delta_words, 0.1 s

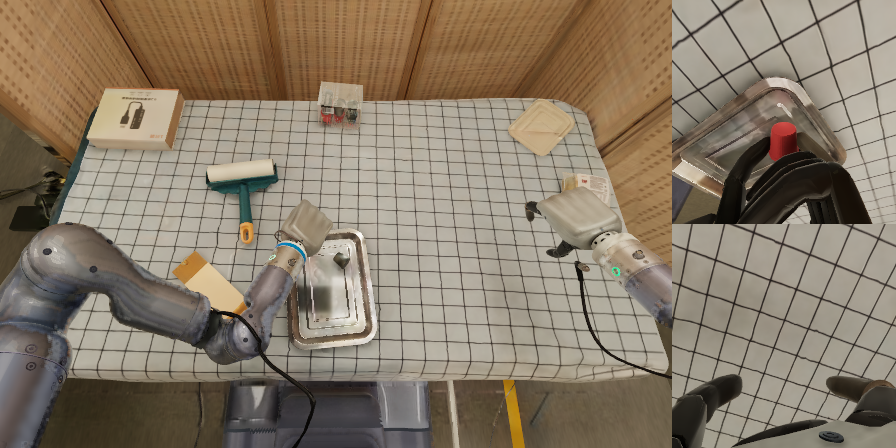R 403 577 231, 0 100 1, -30 -1 95, 60, tips -5 87 127, -15 135 142, -25 79 102, -36 78 79, -53 79 71. L -48 675 249, 22 97 -12, 49 0 87, 23, tips 32 94 112, 60 115 132, 54 77 86, 61 79 67, 72 81 52. Camera 732, 2 92 40, 100 -2 0

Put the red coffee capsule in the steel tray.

R right 0 open 5t500501499i500499500 L right 4 down 22 near 24 ccw 3 close 23
